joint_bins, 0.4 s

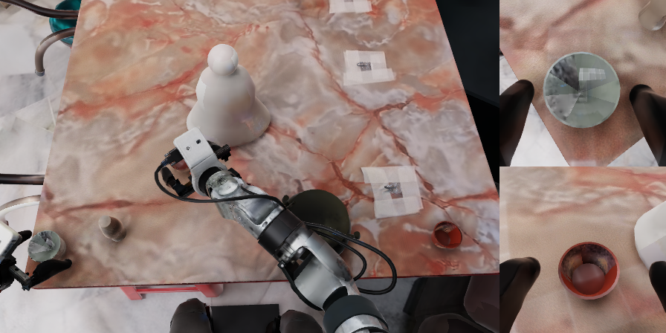R joints -55 1 38 36 44 33 -13, 400 102 393, 68 50 -53, 59 -81 -1, 75. L joints 13 71 12 21 -30 14 -62, 238 347 369, 52 -38 -76, -57 -82 1, 76. Camera 76 -11 1059, 41 -1 -91, -3 -100 0

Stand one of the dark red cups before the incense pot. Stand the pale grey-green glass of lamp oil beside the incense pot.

124 137 129 154 122 112 136 253 126 126 126 129 129 127 129 255
